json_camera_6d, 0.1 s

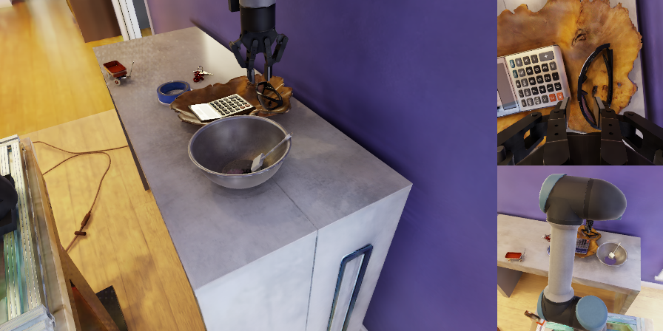R 26 -218 771, 5 77 64, 96 -22 18, 30. Camera 440, -6 -77 -64
{"arm": {"position": [0.026, -0.218, 0.771], "rotation": [-0.279, -0.603, 0.747, 0.959, -0.216, 0.184], "gripper": 0.030}}

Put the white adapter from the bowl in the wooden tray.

{"arm": {"position": [0.033, -0.178, 0.695], "rotation": [-0.625, -0.471, 0.622, 0.778, -0.435, 0.453], "gripper": 0.030}}
